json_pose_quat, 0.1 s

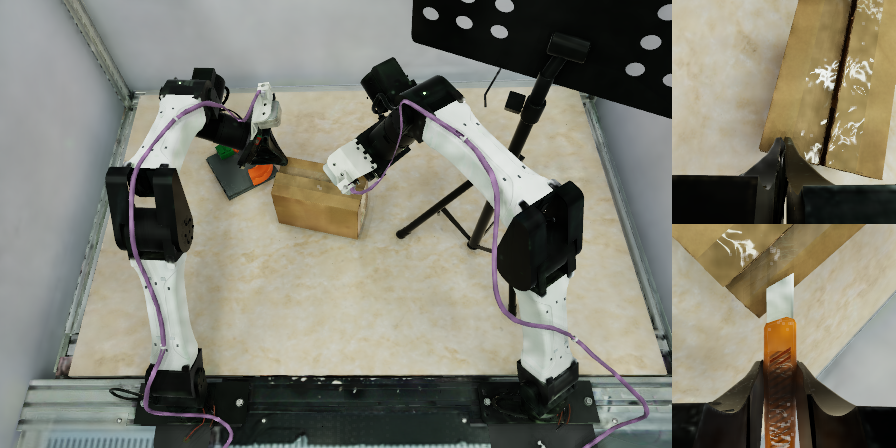R 416 -29 181, 19 40 -90, 67 61 42, 23. L 443 152 137, 0 -88 -48, -100 0 0, 0. Camera -158 16 950, 48 3 -87, 0 -100 -3
{"right": {"position": [0.416, -0.029, 0.181], "rotation": [0.011, 0.377, 0.898, 0.229], "gripper": 0.023}, "left": {"position": [0.443, 0.152, 0.137], "rotation": [0.361, 0.607, -0.610, 0.360], "gripper": 0.000}}

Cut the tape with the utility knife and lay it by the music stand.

{"right": {"position": [0.412, -0.027, 0.166], "rotation": [0.009, 0.374, 0.899, 0.230], "gripper": 0.000}, "left": {"position": [0.444, 0.159, 0.126], "rotation": [0.345, 0.623, -0.612, 0.344]}}
